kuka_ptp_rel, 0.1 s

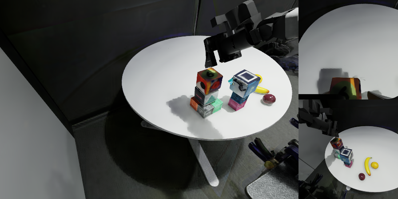R joints 12 124 98 -16 10 9, 558 98 264, 75 -2 -66, -3 -100 -1, 74. Camera 150 541 654, 66 -23 -72, -42 -90 -9

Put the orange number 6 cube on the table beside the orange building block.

PTP_REL {A1 0.02, A2 0.17, A3 0.12, A4 -0.12, A5 0.11, A6 0.00}
